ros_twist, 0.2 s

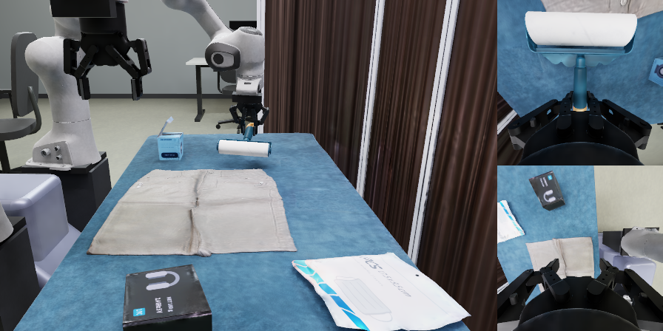R 327 -262 311, 0 -1 -100, -100 3 0, 85. L 557 345 96, -2 22 -98, -100 9 4, 28. Camera 596 -967 430, -3 94 -33, 100 3 0

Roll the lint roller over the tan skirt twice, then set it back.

right_twist: {linear: {x: 0.000, y: 0.000, z: 0.000}, angular: {x: 0.00, y: 0.00, z: 0.00}}
right_gripper: {position: 0.085}
left_twist: {linear: {x: -0.112, y: -0.089, z: 0.023}, angular: {x: 0.32, y: -0.03, z: 0.14}}
left_gripper: {position: 0.000}
